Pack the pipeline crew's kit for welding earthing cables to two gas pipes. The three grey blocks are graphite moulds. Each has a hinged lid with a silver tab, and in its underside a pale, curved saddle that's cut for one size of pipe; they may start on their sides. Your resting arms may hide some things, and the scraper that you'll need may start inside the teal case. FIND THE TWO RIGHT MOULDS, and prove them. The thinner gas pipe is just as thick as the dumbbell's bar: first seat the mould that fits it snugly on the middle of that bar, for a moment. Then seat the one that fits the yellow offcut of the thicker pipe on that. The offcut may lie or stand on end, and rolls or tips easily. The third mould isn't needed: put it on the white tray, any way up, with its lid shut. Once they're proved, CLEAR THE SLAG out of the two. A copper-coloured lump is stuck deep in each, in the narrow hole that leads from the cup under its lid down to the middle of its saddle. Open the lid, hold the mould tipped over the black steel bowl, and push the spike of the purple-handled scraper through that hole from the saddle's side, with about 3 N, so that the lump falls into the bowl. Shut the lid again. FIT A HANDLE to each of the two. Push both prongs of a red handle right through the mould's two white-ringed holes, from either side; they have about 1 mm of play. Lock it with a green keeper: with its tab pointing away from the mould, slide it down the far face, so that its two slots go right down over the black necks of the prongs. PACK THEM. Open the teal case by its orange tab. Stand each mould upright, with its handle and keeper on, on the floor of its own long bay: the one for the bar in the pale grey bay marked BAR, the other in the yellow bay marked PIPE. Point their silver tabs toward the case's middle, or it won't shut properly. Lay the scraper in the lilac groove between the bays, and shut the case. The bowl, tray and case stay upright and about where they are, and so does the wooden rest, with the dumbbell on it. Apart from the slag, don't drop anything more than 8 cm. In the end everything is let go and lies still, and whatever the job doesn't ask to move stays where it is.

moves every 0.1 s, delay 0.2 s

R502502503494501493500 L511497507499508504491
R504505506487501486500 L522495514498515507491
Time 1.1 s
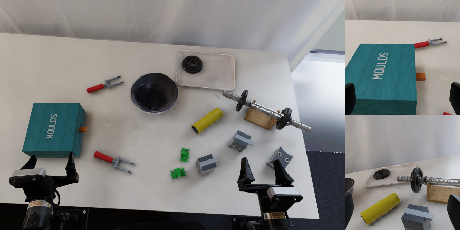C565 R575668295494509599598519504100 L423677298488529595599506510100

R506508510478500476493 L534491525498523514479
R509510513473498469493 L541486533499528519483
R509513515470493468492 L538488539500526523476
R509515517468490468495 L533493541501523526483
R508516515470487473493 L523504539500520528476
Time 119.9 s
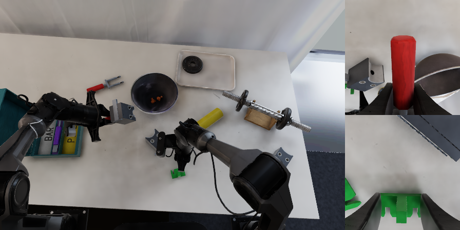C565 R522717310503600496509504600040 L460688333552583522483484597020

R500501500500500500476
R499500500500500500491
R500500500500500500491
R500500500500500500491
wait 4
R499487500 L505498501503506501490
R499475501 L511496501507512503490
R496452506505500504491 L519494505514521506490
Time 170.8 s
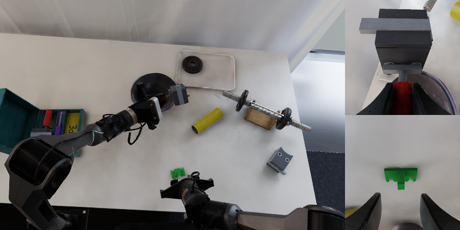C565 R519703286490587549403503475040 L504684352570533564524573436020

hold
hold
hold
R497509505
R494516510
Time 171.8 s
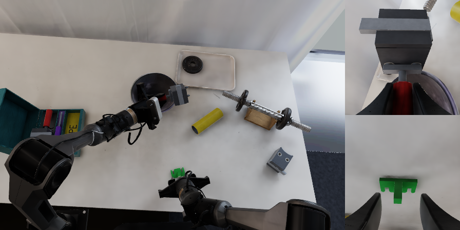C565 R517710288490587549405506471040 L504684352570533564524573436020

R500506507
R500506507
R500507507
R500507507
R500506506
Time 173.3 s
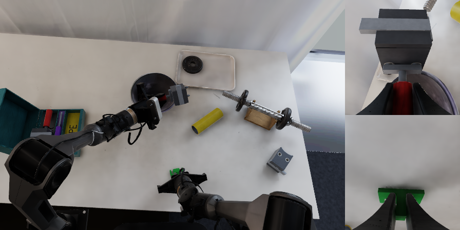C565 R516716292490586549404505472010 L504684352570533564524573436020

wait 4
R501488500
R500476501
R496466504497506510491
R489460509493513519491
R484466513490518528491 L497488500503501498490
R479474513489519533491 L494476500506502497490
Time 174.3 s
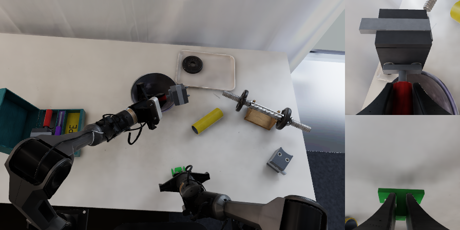C565 R517709292488587548403500476010 L504684352570533564524573436020

R477478514489519536491 L488453499512504495490
R480479514488520536491 L484433498518505493490
R483476514488519537491 L474424500521504491490
R484472515488519537491 L467425502522502491490
R486466516488519538491 L459446498518502494490
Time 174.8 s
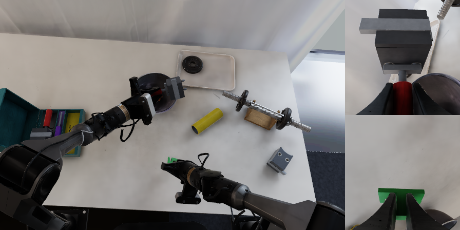C565 R513701299464583543410457507010 L499671353572522565526579444020

R488462517488518539491 L456465492515503498490
R491458516487517540491 L476503474506509505490
R494455515488515539491 L498533459499515511490
R498451514489513539491 L513550448494519514490
R501448513490512539491 L517553443493521514490
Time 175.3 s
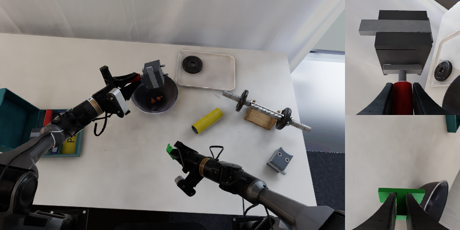C565 R511691305441567545443426536010 L484655353575505566530587460020

R501454510493509533491 L514547444494520512490
R501460507495506527491 L511541446494519510490
R500473504498503517491 L508530458495514507490
R499481503499502510491 L505521469496511505490
R497487502501500505491 L502511483498506503490
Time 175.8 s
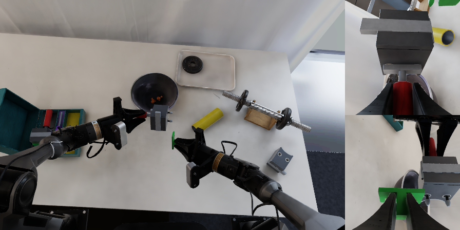C565 R513676310423540550491416554010 L489677329587527541499584446020

R497489501501500504491 L502504491500503501490
R497489501502500504491 L501502496
R497490501502500503491 L500500497
R497491501502500503491 L500500498
R498494502 L501500498
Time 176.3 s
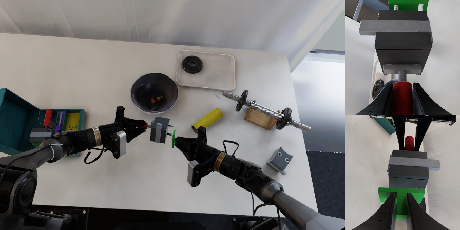C565 R513674311422537550495416555010 L489681323589531534492583445020

R498495501 L501499498
R499497501
R499498501
hold
hold
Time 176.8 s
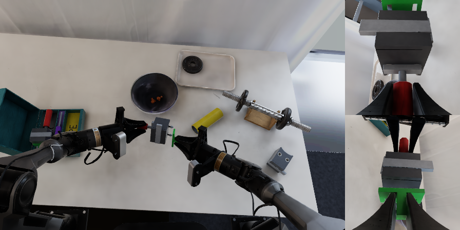C565 R513673311421535551497416554010 L489681323589531534492583445020

hold
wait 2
R495502502
R491504503499500502491
R489506504
R492506503499501502491
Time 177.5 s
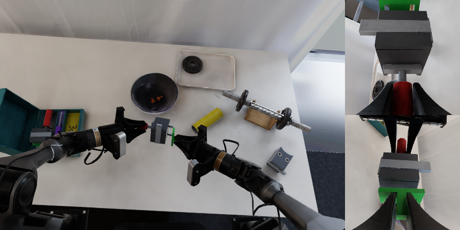C565 R512672312421534551498415553010 L489681323589531534493583445020

R493505502
R493505502
R493506502
R494507503
R495507505
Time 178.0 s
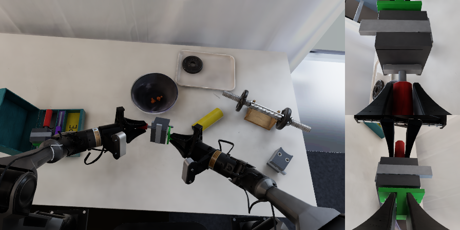C565 R509673313421532552501415553010 L489681323589531534493583445020

R497506503
R497505501
R498504500
R498504500
R498504499
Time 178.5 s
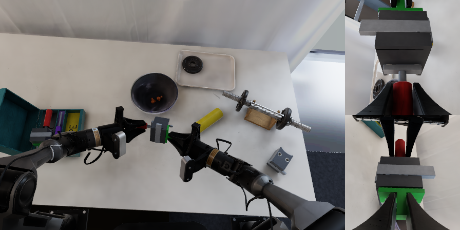C565 R508674314421532553501415553010 L489681323589531535493583445020

R498504499
R498503499
R499502499
R499501499
R499501499
hold
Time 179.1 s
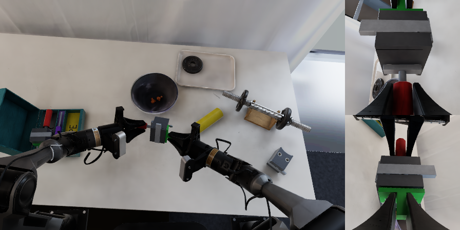C565 R508674315421532553501416554010 L489681323588531535493583445020

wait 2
R499501500499499500491
R499502502499498501491
R499503504
R500504505 L502499499
R500504506 L502499498
R501504508 L502499498
R501503508 L502499498
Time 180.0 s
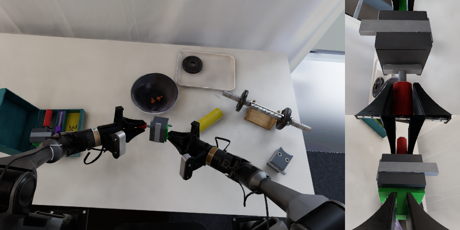C565 R508675316421532551501416555010 L488681323588531536493583444020

R501503508501500499491 L502499498
R501502507 L502499498
R502503507 L503499497
R502504508501501498491 L503499498
R502503506 L503499498
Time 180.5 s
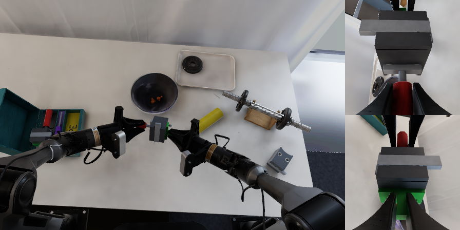C565 R508677318420533551501417555009 L488681324588532536493583444020

R502501504 L502499498
R502501503 L502499498
R502501503 L502499498
R502501503 L502499498
R502501503 L502499498
R502501503 L502499498
R502501503 L502499498
R502501503 L502499498
R502501503 L502499498
R502501503 L502499498
R502501503501501499519 L502499498
R502501503501501499519 L502499498
R502501503500501499513 L501500498
R502500503
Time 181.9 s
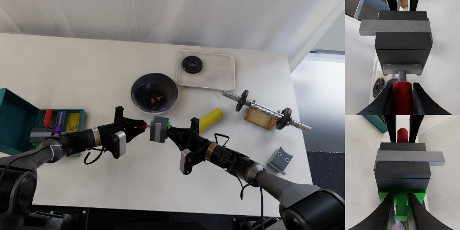C565 R508678320421533551500417555020 L489681323588531536493583445020

R502500502
R501500502
R512496496
R523492490
R539486495500509502505
R552483504500517504505 L496504503
R561483523499528508511 L483508512493490501490
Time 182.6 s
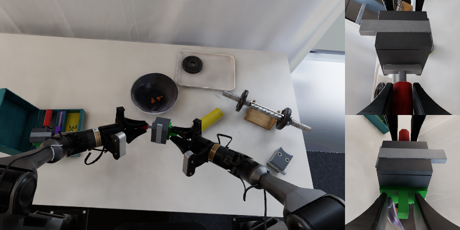C565 R511676318421533551500416554028 L490679322590529533493584446020

R564485536498536510509 L474510518487483500490
R571487541496541512512 L460513522479474497490
R577492539495543512509 L450514525473467494490
R583499529494543512512 L443514525471463491490
R585503521493543512509 L441514522471462489490
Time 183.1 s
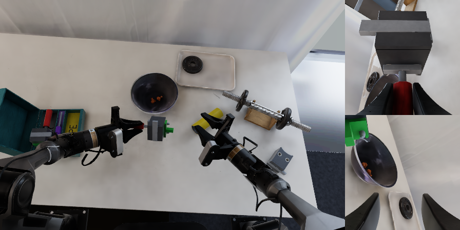C565 R535669328443525579530418548045 L484682324586532540503575434020

R587509510491543513513 L440514518472461487490
R588513501490542514509 L440514514473461486490
R586519490489542516513 L439514510475460485490
R583523482488541517510 L439514506476460484490
R576529472487540519513 L439515502478460483490
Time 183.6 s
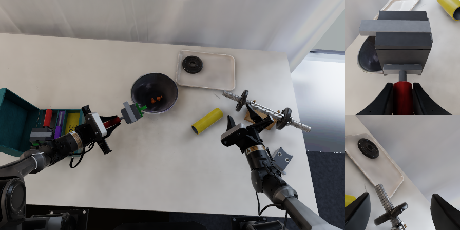C565 R565669335487526596563428528064 L466686330568540561544545422020

R571532465487539521509 L440515499479460482490
R561536458488537523505 L441514494480459481490
R553538453489536525500 L442514491481459481490
R541540450490535527500 L444514488483459480490
R532540448491534529500 L445515485485460481490
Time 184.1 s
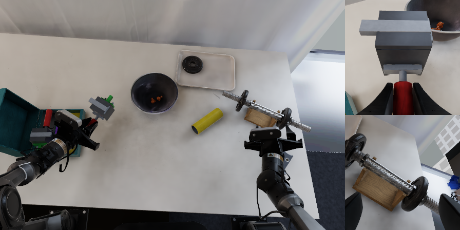C565 R597680323533544584588453490081 L442692331539550577588503453020

R520540449493532531500 L455512486489467485490
R512539450495531532500 L464509488492473489490
R503532459497525527500 L477505493495484494490
R498525468498520523500 L485503496497491498490
R496516481499511514500 L489502498498495500490
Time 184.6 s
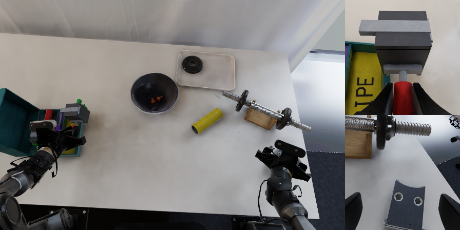C565 R608695303546566560586485450082 L427696327517557580597476497020

R496509489500505508500 L491502498498497502490
R496505494500501504500 L491502498498497502490
R497504495 L491502498499497502490
R497504495 L493502499499497502490
R497504496 L495501499
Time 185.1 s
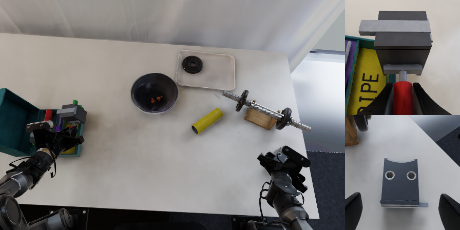C565 R607699298544572553579496439082 L425696327515558580597474501020

R497503497 L497500500
R498502498
hold
hold
hold
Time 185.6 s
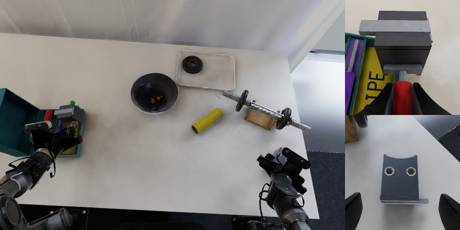C565 R607699297543573553579498439082 L423696326512559580597475504020

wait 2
L498501499
L495502499
L493503499501501500490
L494504499
L495505499
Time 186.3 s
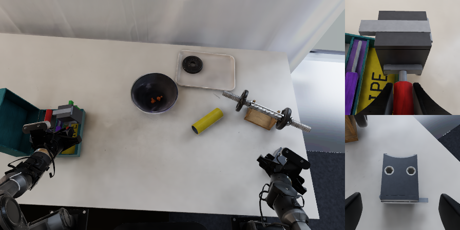C565 R607700297543573553579498439082 L422696326511559580597476505020

L497505499501502499490
L497505499
L496505499
L496506499501502499490
L496506499
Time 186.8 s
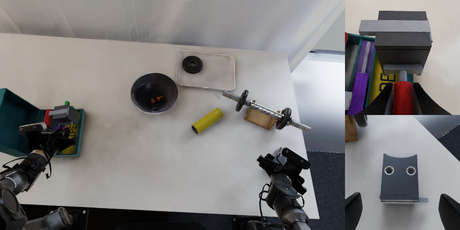C565 R607700297543573553579498439082 L418697326510558581597476504020

L497505499
L499503499
L501502500
L503504501
L503507501
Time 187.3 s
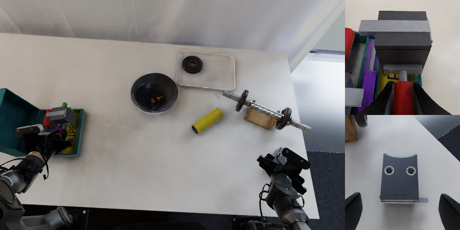C565 R607700297543573553579498439082 L416699325511557581597477504020

L502508501
L502509501
L503510501
L503509500
L503509500
